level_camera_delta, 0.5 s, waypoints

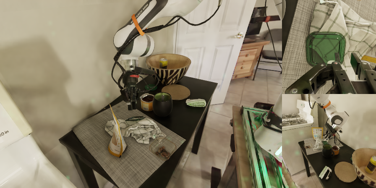R -61 438 576, 3 84 -53, -48 -45 -75, 26. Camera 542, -2 54 84, 100 4 0

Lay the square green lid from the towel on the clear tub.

R491510498495498500500
